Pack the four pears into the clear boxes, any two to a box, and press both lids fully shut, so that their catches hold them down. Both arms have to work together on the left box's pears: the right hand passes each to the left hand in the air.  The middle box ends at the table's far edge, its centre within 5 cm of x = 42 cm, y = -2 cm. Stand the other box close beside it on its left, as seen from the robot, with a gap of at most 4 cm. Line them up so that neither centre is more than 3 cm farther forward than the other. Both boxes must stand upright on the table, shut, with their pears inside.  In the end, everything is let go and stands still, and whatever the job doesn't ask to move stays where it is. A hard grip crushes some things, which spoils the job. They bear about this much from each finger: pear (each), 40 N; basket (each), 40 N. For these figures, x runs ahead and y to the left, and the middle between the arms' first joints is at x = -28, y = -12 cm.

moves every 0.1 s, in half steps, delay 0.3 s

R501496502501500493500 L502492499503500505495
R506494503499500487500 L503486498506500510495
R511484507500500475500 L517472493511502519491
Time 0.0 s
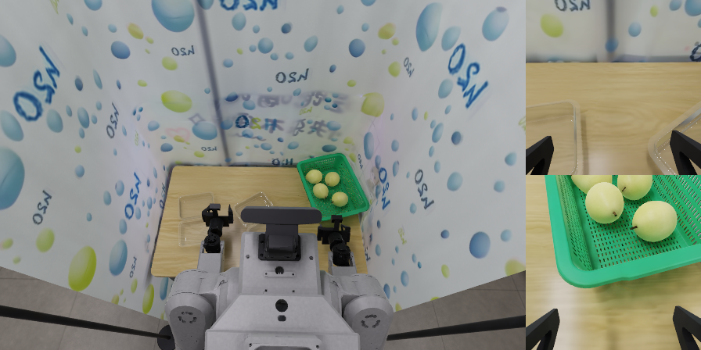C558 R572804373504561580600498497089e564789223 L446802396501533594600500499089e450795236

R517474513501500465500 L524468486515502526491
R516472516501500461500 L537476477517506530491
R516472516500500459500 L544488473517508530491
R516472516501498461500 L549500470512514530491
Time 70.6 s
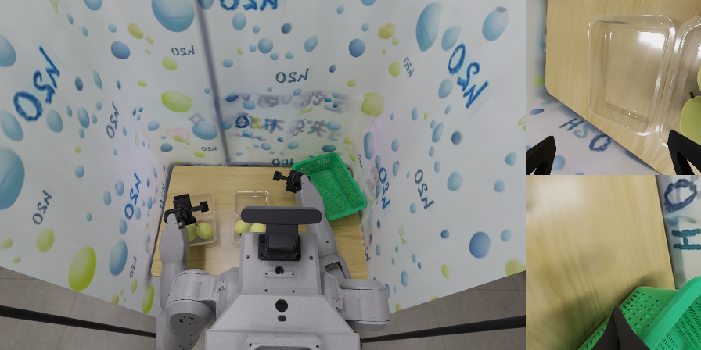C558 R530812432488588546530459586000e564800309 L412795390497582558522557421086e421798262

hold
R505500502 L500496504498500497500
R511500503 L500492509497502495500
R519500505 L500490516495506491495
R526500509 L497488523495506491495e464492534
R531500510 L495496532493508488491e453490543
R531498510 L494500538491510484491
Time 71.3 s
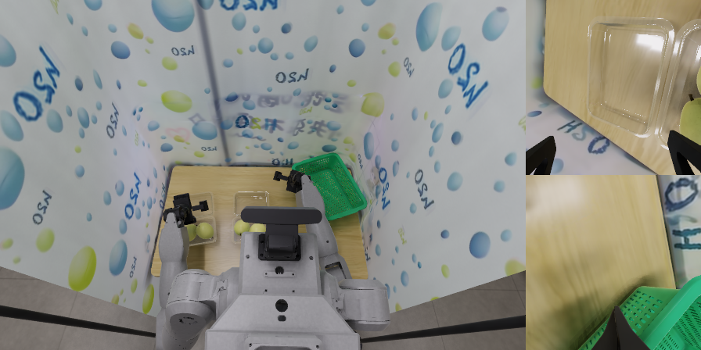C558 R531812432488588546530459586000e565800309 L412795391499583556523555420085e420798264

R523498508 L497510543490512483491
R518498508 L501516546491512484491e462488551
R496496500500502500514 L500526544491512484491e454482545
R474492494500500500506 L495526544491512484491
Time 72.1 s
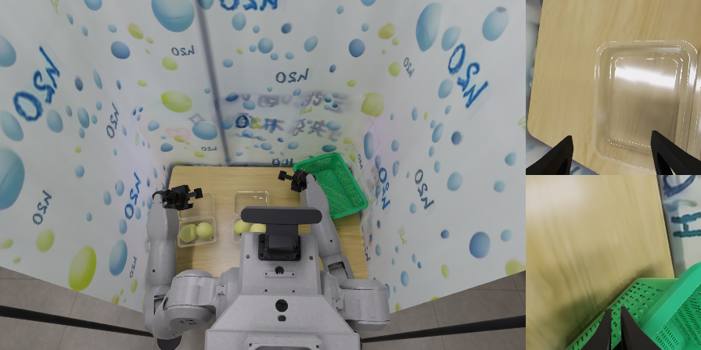C558 R535813433488589545529460587007e566800309 L411801406525586545522541411057e407794281

R424488476494480515515e494498506 L491524526495506491491
R425488478497480515508e499498507 L506520527495508487492e481488527
R456490488498488508500 L510512517497506490500e474484515
R463490496499490507510 L501514513497504495500
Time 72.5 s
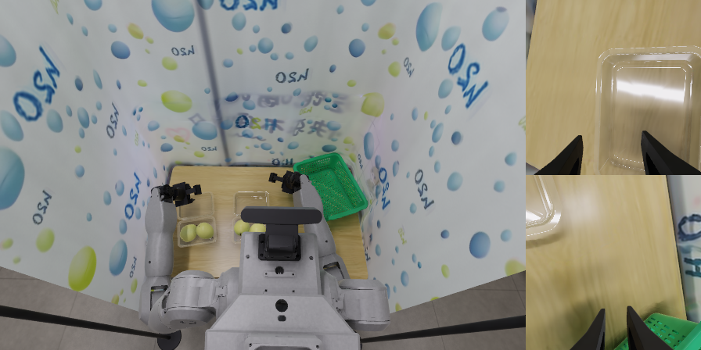C558 R520811428475588540523465591020e562800309 L412806411534585540520535408043e403792287

R445490492497484511510 L498516517496504493500
R427494484494480515506 L507522521494506490500
R447496488497488511500e500496512 L511514515496506493500e481488515
R456502495499490510500e505496513 L509508508499506494500e477486508
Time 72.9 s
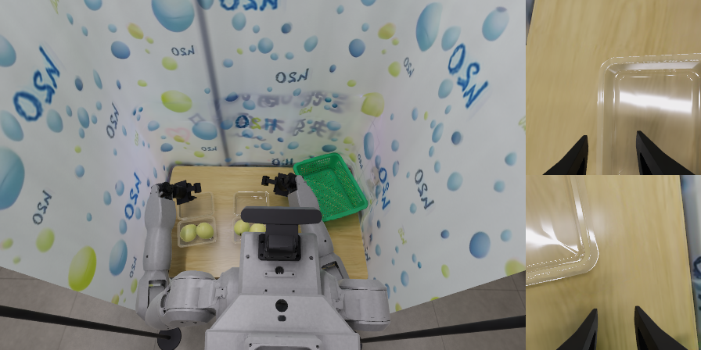C558 R509810425464587535515469594031e561800309 L413810415541584536519531407037e400790290

R466510501499488507500 L499506507498504497500
R471514505498490505500 L493508508
R465508499497490506500 L502506508498502497500
R468502500498492505500e501496513 L507504505500504496500e485490506
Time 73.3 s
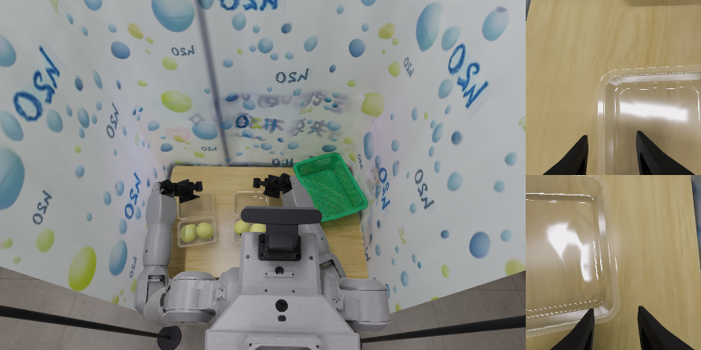C558 R497811421453584527507473596034e559799310 L416813417547582532517527405037e398789294

R476498502500494504500e508496514 L506502503e480488502
R487502505499496503500 L499504503499502498500
R498508508499498503500 L496504505
R494508506 L503506505498502497500
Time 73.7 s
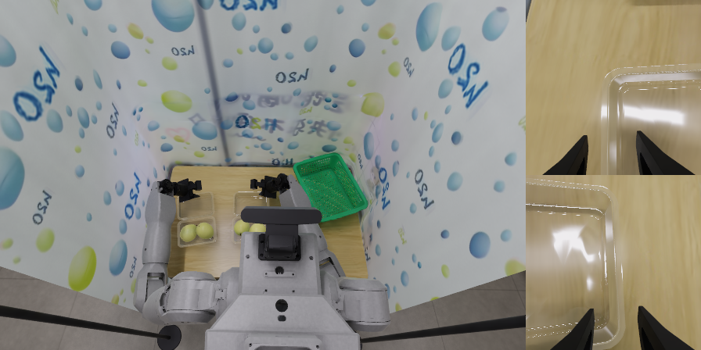C558 R490813421447582523502475597034e558799312 L416814418550581531516526405037e397788295

R488506502499496503500 L506502506e488492507
R488506502e509496511 L505502504e485490506
R489504504499496503500e509496511 L501504502499504498500
R496498505 L496500505
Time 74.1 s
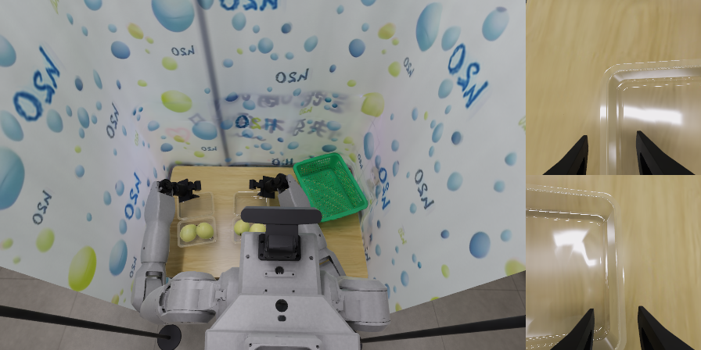C558 R489816421445581521500476597034e558799313 L416816419551581530516525405037e396787296

R506498506
R502496503 L503496501
R502496503 L502496499
R502498503
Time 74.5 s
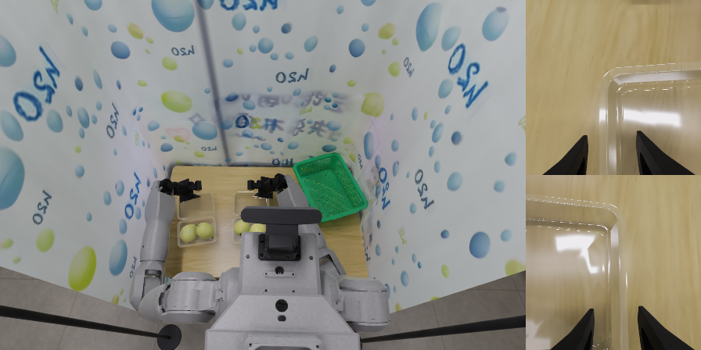C558 R486816421443580519499476597034e558798314 L416817420552581529515524404037e395786296

hold
hold
hold
R487520505 L511518507
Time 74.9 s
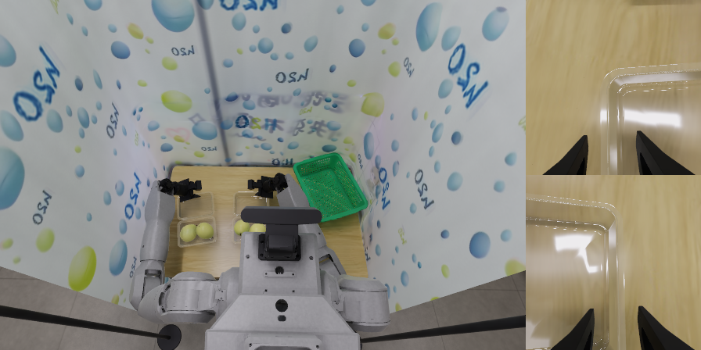C558 R486816422443580519499476597034e558798314 L416817420552580529515524404037e395786297

R474538510 L523538517
R466550513 L531550522
R455546510 L537554520
R461534508 L529542518
R470526508e498494513 L521530516
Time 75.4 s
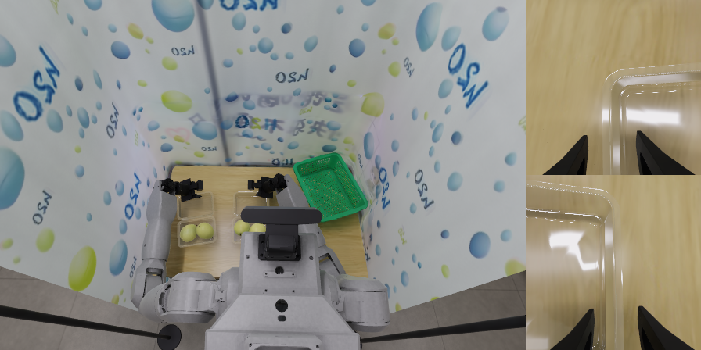C558 R486822424445581520500476597034e557798315 L418821421552581528515524404037e396787298

R484512504501500502494e509496511 L512514509502498499494
R495500503500500500494 L503504505503498501494
R507498505500502500489 L499502503501498502489
R505498504500502500489 L498502501500498500489
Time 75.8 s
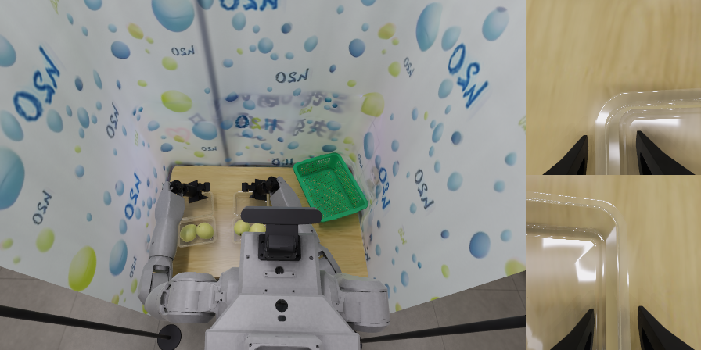C558 R478828425443580519499476597033e553797316 L424828424552581528514524404035e400789301

R500498500500500500489 L500502500500498500489
R497498499500500500490 L500502500500498500489
R500498500500500500492 L501502502500498500491
R500500500500500500492 L501500502500500500492
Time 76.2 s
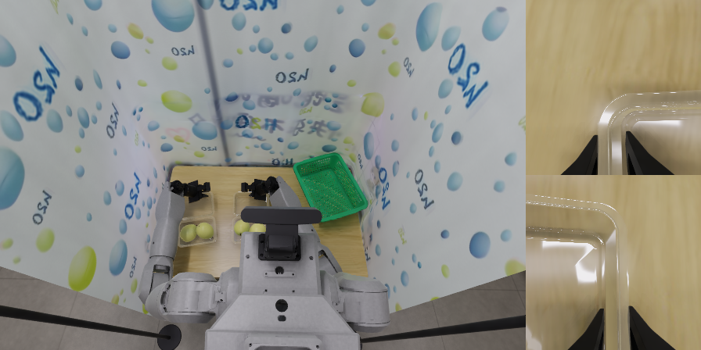C558 R478829425444580520499476597016e554797317 L424829424552581528515524404018e401789301

R499500498500500500495 L500500500500500500495
R499500498500500500504 L500502500500500500495
R500484500507500501500 L500484500507500501504
R500464500515500498500 L502464499516500500500
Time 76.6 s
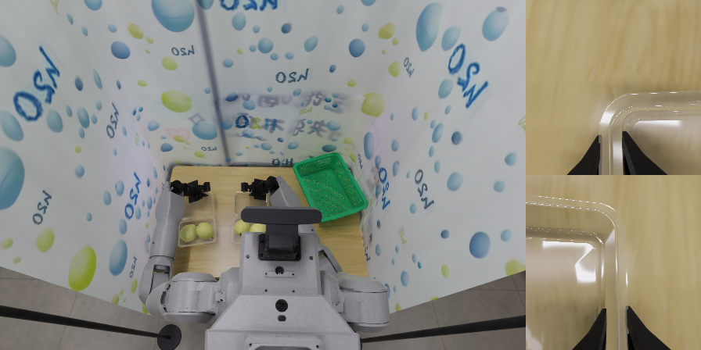C558 R478828425444580519499476597015e554797317 L424829424552581529515524404015e401789300

R502442495524502498500 L501442493524502498500
R503436489529502498500 L502438483527504499500
R503436477529500498500 L505438472527504499500
R503440473529500498504 L508440466527504499504e480496436
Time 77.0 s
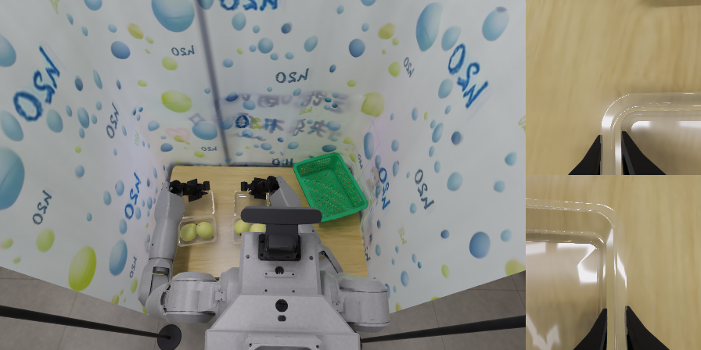C558 R478823425444579525499469595013e556798315 L424823425552578535516532406014e400789298

R503442461530502499500 L509442456527504499500e482494428
R502444455530502499500e541512451 L508444449528506500504
R502454451527502499504e541510454 L507456448525506500500
R505464451522500499500 L513466449522504499500
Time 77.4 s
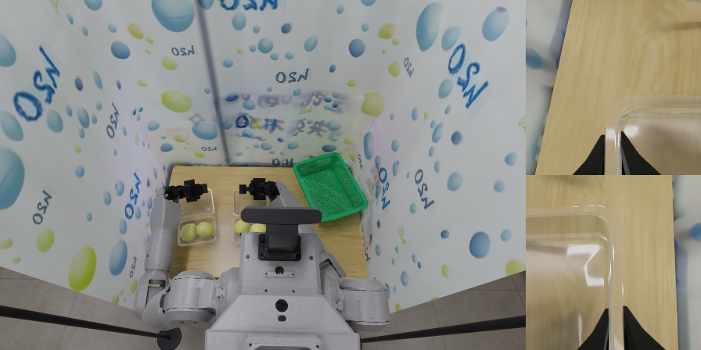C558 R478809421445573541499451587010e560800309 L425809421554568549515550415010e398790287

R501480469512500500500 L511484466511502499500
R499494487 L507498484
R497500495 L502502496
R498500497 L502502496
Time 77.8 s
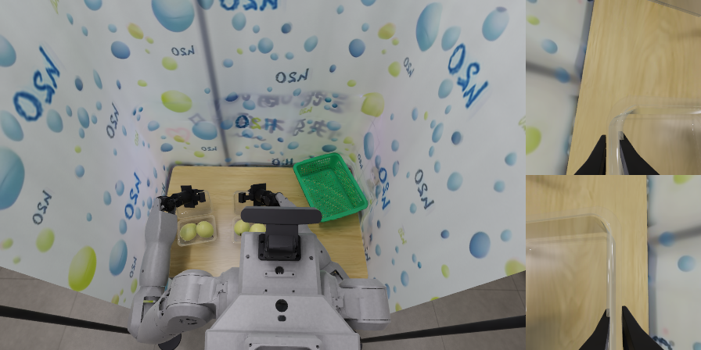C558 R479801413447565554500436576009e567802301 L426800412555559559513564425009e397789274

R498500497 L502502496
R498500497 L502502496
L502502496
hold
hold
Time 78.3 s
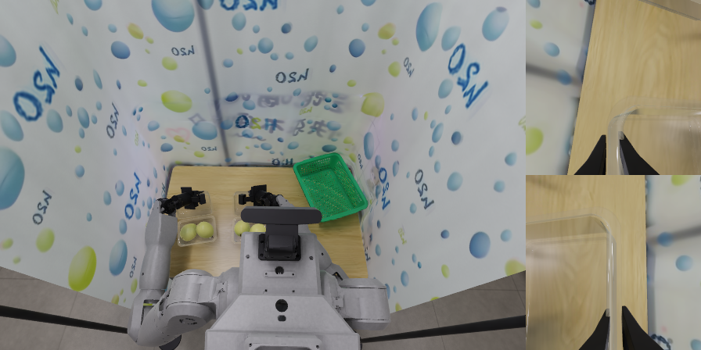C558 R479801412447564555500435576009e567802299 L426800411555558560513565425009e398789272

R500496484 L504496482
R498488469 L507488464
R497482454500500500514 L510484441502500499514
R498486444498500501508 L512488429502500499514
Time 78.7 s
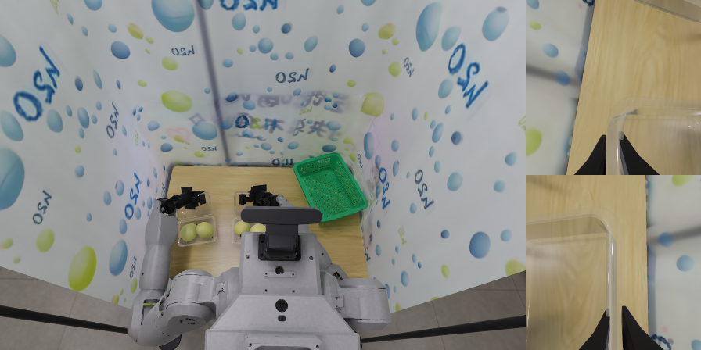C558 R479800412447565554500436577009e568802298 L427800411555559559512564425009e398789270

R502488455 L514496435500500500509
R506496453496502500509 L514504435500500500511
R505502444490502499510 L511508430500498500510
R504504447490500499506 L508510433500498500505
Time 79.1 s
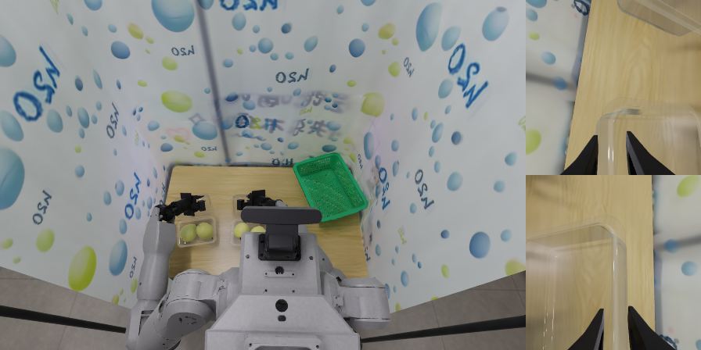C558 R478797403446565553499437578018e569803294 L428796400556558559512565425022e398788262

R505506444486500499506 L507514432
R507510439481500499505 L504516426e507472420
R506512446483500498500 L502516435e506474430
R509508447483502498500 L493490447497498502495
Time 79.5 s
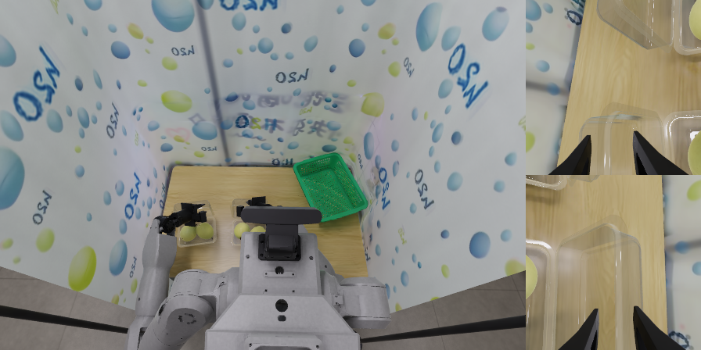C558 R478796392446568549500442581028e570803289 L431795388556557560512566426032e400786249

R513504442477502497500 L485460458498498501495
R512504461485500497500 L487462477500498500492
R516482488495502498495 L495464512503500501491
R517462493493504499495e488500511 L493462536500500500491
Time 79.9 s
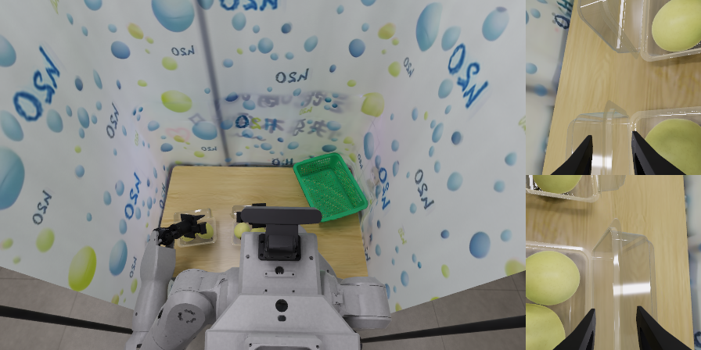C558 R478796380445574538499454589032e571804286 L431795376556558559512564424028e401782238

R514454513496502500491e480500525 L486464565503498501494
R505450536503502501491 L482480582
R497458536505502502491 L486498565
R500478553504504500495 L484514557
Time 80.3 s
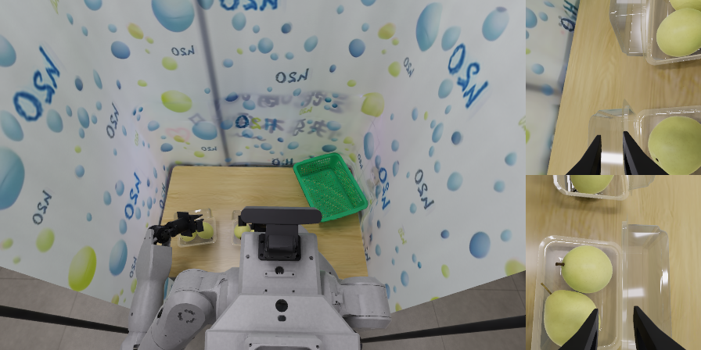C558 R482794374447580529498464593026e572803286 L430789378556559558513564424016e399781240

R504494567 L483526560499498503500
R502500556 L486528549e485502543
R500504560 L482526524495490498500
R498520565 L479536503486482496500
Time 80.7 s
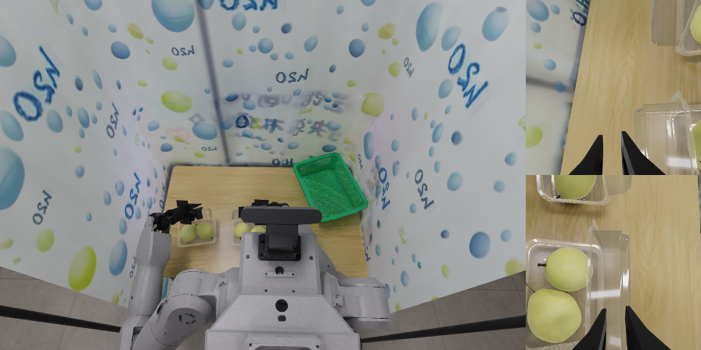C558 R482789382447579530499464593015e568803295 L428792391556560557512562423014e395784253

R500520548 L488532495488488495500
R503526530499502503500 L491522475484486495508
R500536521496500505500 L487526452473478492508
R501546497490500506507 L482532439466474492513
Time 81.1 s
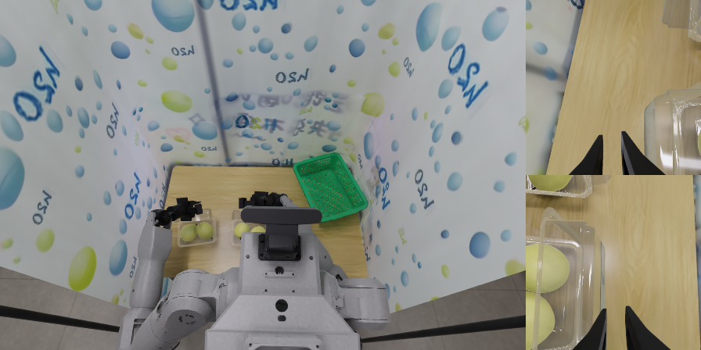C558 R482792393447580530499464593015e566802299 L425795395554561558518559421014e394784256

R503544469483500507507 L485522444470476492508
R501538444478500510514e516506459 L483514454473476492511
R501534437475500509511e520506459 L482516455473476492508
R507520464487500505506 L487512473484486495500
